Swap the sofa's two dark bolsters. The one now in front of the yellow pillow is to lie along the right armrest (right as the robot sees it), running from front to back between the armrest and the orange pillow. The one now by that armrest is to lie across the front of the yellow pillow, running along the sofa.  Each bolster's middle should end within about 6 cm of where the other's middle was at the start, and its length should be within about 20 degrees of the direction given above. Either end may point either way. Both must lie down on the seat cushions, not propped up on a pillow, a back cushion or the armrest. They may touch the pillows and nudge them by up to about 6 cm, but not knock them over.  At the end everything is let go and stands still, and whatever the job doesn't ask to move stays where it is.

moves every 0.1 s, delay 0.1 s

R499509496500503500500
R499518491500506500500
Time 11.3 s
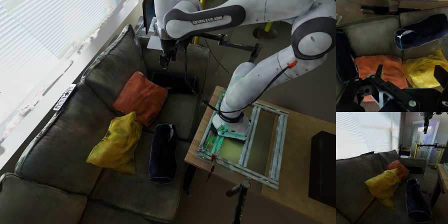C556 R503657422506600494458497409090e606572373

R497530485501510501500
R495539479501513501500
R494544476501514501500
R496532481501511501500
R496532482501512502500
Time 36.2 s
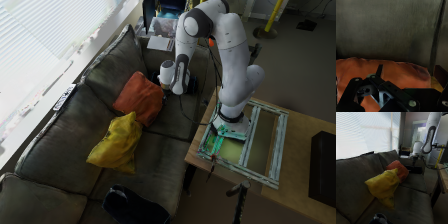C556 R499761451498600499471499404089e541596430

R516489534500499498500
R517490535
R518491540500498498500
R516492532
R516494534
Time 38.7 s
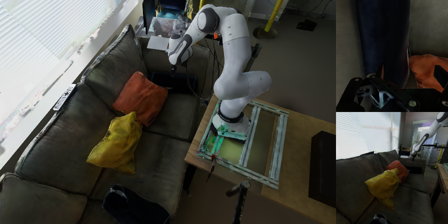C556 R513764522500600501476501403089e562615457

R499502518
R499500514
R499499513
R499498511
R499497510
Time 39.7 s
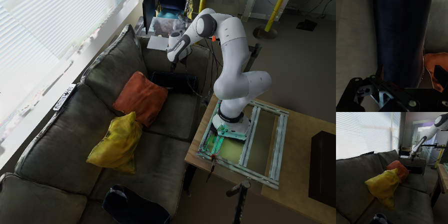C556 R512768532500600501475501403089e562624460

R501494499
R501494498
R501493498
R501494498
R502495498
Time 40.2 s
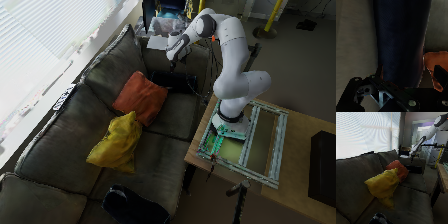C556 R512768532500600499475499403089e562624460

R502496498
R502496498
R502496498
R502497498
R502498498
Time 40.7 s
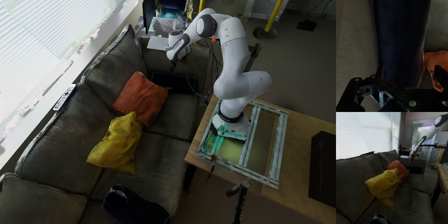C556 R512767532500600499474499403089e562624460

R501499497
R501500497
R501500498
hold
hold
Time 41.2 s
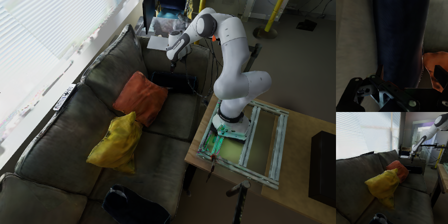C556 R512767531500600499475499403089e562624460

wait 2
R502516502
R503531502
R503538503
R500545505
R496546508
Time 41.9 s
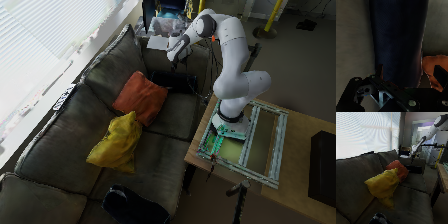C556 R515772529501600497474497403089e562626461

R494543511503499501500
R492538512503499501500
R492532513503499501500
R493525513503499500500
R494522513503499500500
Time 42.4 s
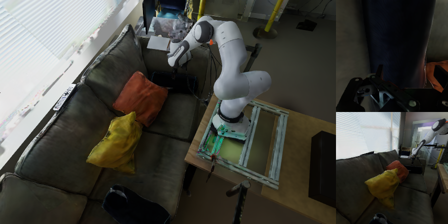C556 R515782529500600497474497403089e561634462

R494521512503499500500
R494521511503499500500
R494522510503499500500
R494522509503499501500
R494521509503499501500
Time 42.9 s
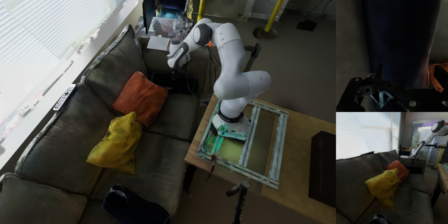C556 R515785530501600497474497403089e560637463

R495518509503499501500
R495515510
R495513510
R495512510
R495512509
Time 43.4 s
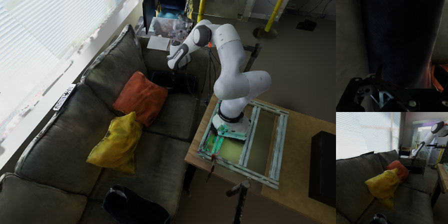C556 R514787530500600498474498403089e560639463

R495512508
R496512507
R497509505
R498505504
R500501503
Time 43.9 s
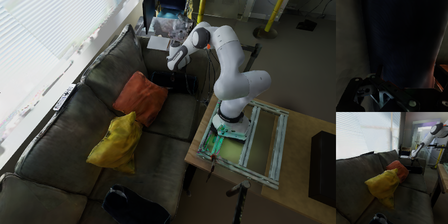C556 R513790532499600499475499403089e559642463

R501498502
R501498502
R501498501
R501498501500500499460
R502498501500500499460
R502498501500500499460
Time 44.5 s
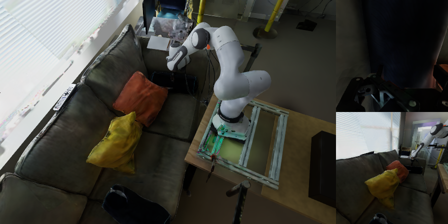C556 R512790531500600499475499403078e559643463

R504500504501500500460
R506504501500501500460
R507506497500501500460
R507508494499500499460
R507508493499500499460
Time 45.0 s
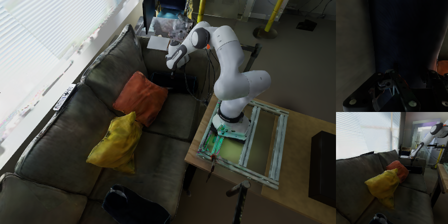C556 R511788534500600501475500403031e558642463

R507509493499500499469
R508509494499501499473
R508509494499501499474
R508509494499501499474
R508509494
R508509494
R508509494
R508509494
R508509494
R508509494
R508509494
R508509494
R508509494
R508509494
R508509494
R508509494
R508498493500501499490
R509487493
R510463492502501499490
R512440491504501498490
R522422483505502498490
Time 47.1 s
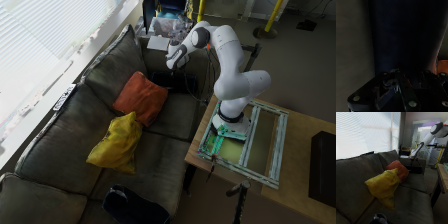C556 R511785534499600502476502403026e559637462

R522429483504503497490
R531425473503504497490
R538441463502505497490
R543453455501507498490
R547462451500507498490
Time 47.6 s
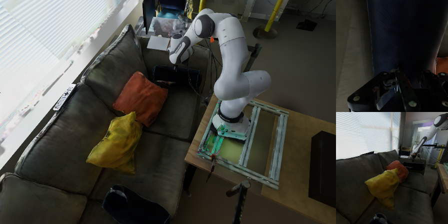C556 R518766532501600508474508404023e561620458

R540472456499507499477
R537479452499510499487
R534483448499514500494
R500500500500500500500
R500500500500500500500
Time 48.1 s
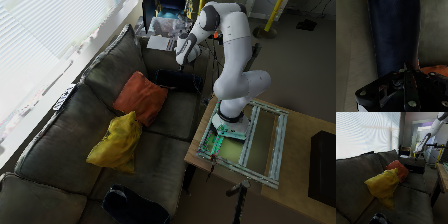C556 R530761522502600508466508406000e563609454

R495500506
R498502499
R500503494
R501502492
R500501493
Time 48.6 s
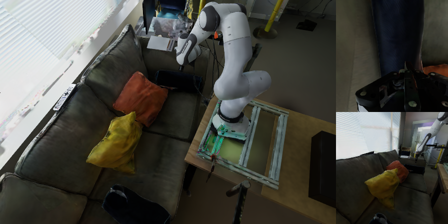C556 R529761525502599510467510406000e563610454

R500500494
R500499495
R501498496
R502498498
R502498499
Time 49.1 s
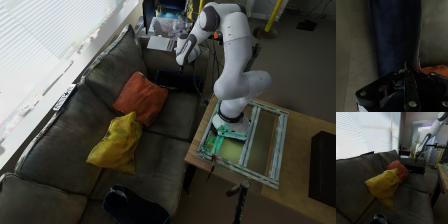C556 R528762524502600509467509406000e563610454

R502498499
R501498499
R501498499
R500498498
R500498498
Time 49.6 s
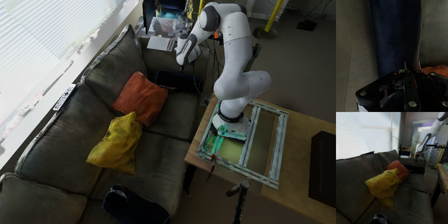C556 R529762524502600508467509406000e564610454

R498501499501499499540
R497504499502499499540
R493510500504498498540
R489516502506497497540
R486525505507497497540
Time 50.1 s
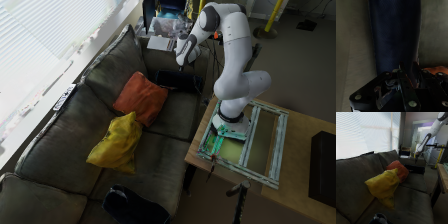C556 R528763523504599509471510405029e561611454

R484532507508498497540
R486538510508499498540
R489541515507499499540
R492542518506500500535
R495540519505501500526
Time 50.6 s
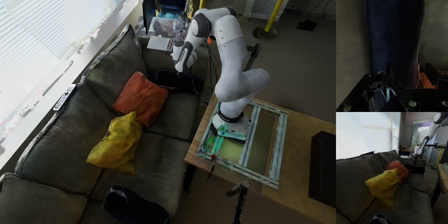C556 R524772522507599514475515404072e554617454

R497532519505501501517
R496528518505501501509
R496524516504501501500
R495522515504501501500
R495521513504501501500
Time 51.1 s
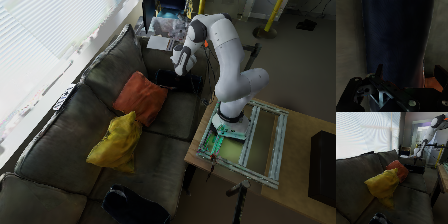C556 R525780524507599515475516404089e552625457

R496520513504501501500
R496519512504501501500
R496518512504501501500
R496518512504501501500
R496515511504501501500
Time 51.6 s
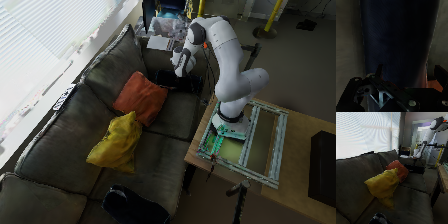C556 R525784525507599515475516404089e552628458

R496513510504501501500
R496510510504501501500
R496509509503501501500
R496508509503501501500
R496508508503501500500
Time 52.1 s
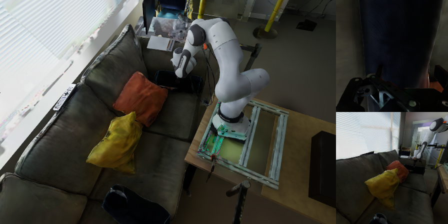C556 R525786526506599516475517405089e551631458

R497507507503501500500
R497506505
R498504503
hold
hold
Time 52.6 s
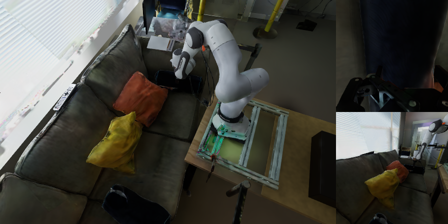C556 R524788528506598518474519405089e550633458

R502498500
R501497500
R501497499
R501498499
R501498499
R501498499
R501498499
R501498499
R501498499
R501498499
R501498499
R501498499
R501498499
R501498499
R501498499500500500460
R501498499500500500460
R501499499500500500460
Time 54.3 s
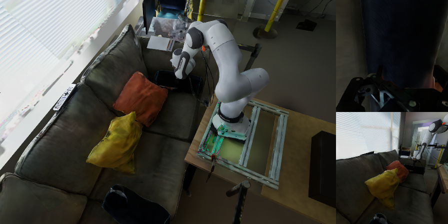C556 R523787527506598518475519405078e550632458

R502501503500501500460
R503503507501501500460
R504505509501501500460
R505509506501501500460
R502513501500500500460
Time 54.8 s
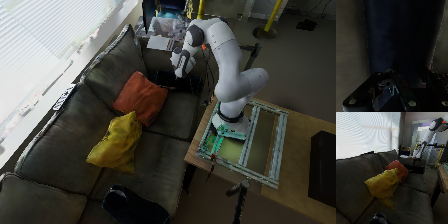C556 R524784529506598519474520406032e550630458

R500514497499500500468
R499515495499500500473
R499514495499500500474
R499514495499500500474
R499514495
R499514495
R499514495
R499514495
R499514495
R499514495
R499514495
R499514495
R499514495
R499514495
R499514495
R499514495
R499503495497500500490
R500492495495500500490
R502468492492500501490
R503444490488500502490
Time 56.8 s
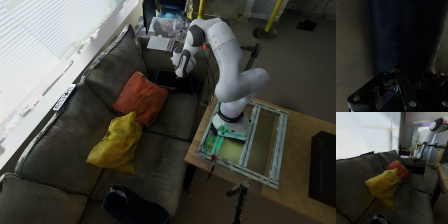C556 R525783529506598517472518406026e553627458

R512427481488501503490
R521414473490503503490
R518430473493502502490
R519447462495504501490
R517464453496508500490
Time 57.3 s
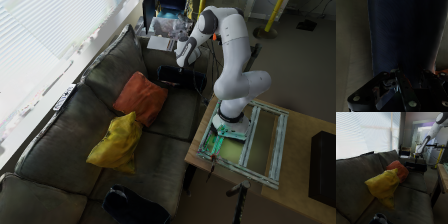C556 R531765525504600508467509406026e563613456

R517473448497511500490
R514477447499518501490
R511477449501523501490
R506478451501526501490
R500479453501528500490
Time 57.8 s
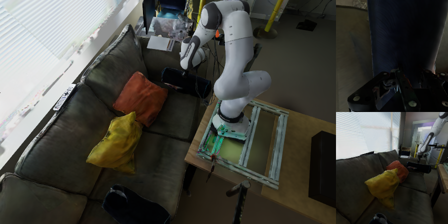C556 R538764507505600503448505415026e563604450

R496480455501529501490
R494481456501529501490
R493483455502529501490
R493484453502529501490
R492485452502528501490
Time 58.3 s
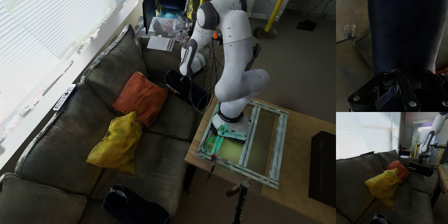C556 R536764489506600500421504439026e557599445

R490486452501527501490
R491485463501521501490
R490485464502519501490
R489486464502519501490
R489487463502519501490
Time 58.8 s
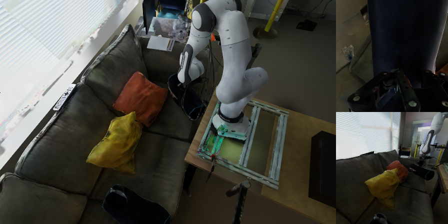C556 R533765473505600498407504463026e550598439

R487488459502519501490
R485489457502519502490
R483490454502519502490
R485489465502514502490
R485489465502513502490
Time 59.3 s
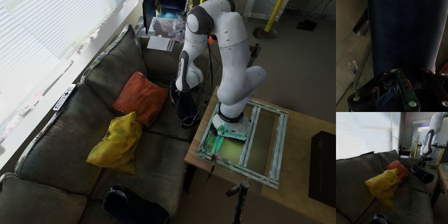C556 R529767457504600497401504484026e544597435

R484490465502513502490
R483492460502515502490
R485492466501512502490
R484494464501511501490
R483496463502510501490
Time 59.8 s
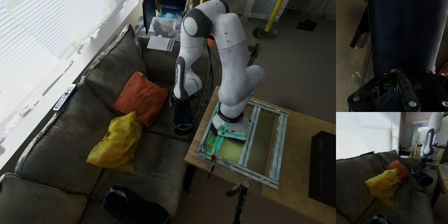C556 R525767443502600496400502499026e539598431

R481498460502511501490
R484498466502509501490
R483500464502508501490
R483500464502507501490
R481500460502507501490
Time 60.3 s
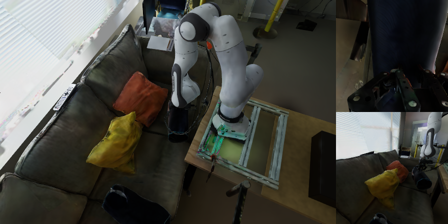C556 R519768429502600497400502510026e532599425

R483499467502505501490
R482500465502504501490
R481500464502504501490
R479501461502504501490
R481500468501503501490
